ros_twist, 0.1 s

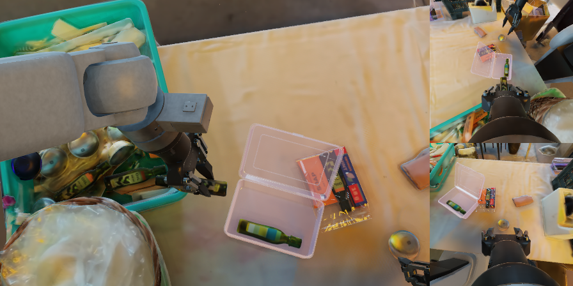R 251 -321 55, 43 7 -90, 17 -99 0, 73. L 382 27 131, -18 -34 -92, -95 30 8, 26. Camera 116 42 975, 37 -4 -93, -10 -100 0

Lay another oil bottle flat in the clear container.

right_twist: {linear: {x: 0.000, y: 0.000, z: 0.000}, angular: {x: 0.00, y: 0.00, z: 0.00}}
right_gripper: {position: 0.074}
left_twist: {linear: {x: -0.064, y: -0.231, z: -0.011}, angular: {x: -0.19, y: -0.18, z: -0.14}}
left_gripper: {position: 0.000}
